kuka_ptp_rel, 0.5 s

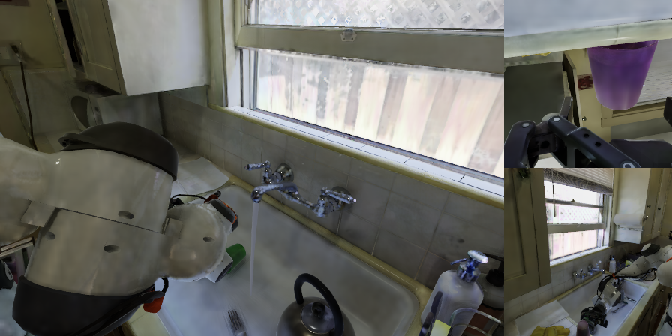R joints -63 83 43 -120 28 114 -147, 375 212 53, -17 96 21, -98 -19 8, 89. Camera 163 -532 547, 58 67 -47, 76 -65 1

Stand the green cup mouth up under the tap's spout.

PTP_REL {A1 -0.51, A2 -14.13, A3 2.13, A4 -9.25, A5 6.96, A6 12.22, A7 10.70}
